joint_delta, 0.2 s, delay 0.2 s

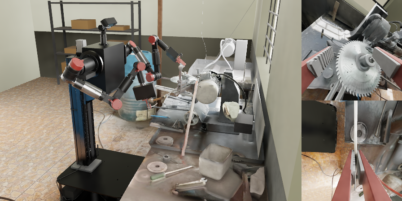R joints 141 -118 -121 -84 0 125 -58, 329 -11 158, 27 5 -96, 95 15 28, 4. L joints -135 -106 106 -141 24 137 -25, 463 368 377, 78 -2 -63, 29 -88 38, 70. Camera 944 -1679 853, -32 88 -34, 94 34 0

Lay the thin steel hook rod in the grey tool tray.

R520509429663552276559496
